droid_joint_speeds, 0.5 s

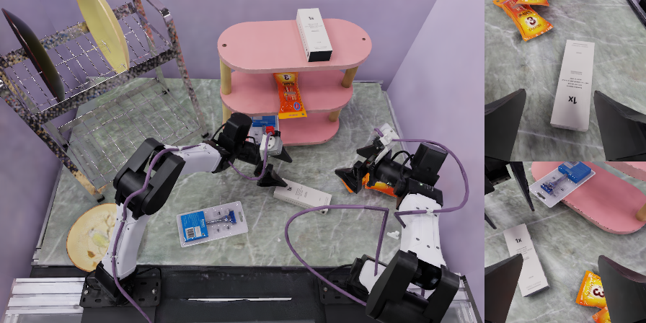R joints -27 61 37 -17 -64 -39, 290 -291 191, 71 65 -28, 68 -73 4, 87. L joints -39 126 78 20 62 25, 311 -134 106, -23 -95 -20, -97 24 -2, 79. Camera -176 11 958, 52 -2 -85, -2 -100 1

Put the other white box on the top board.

[0.00, 0.01, 0.02, -0.04, 0.00, -0.03, 0.00, -0.02, 0.10, 0.10, -0.04, 0.09, 0.04, 0.08]
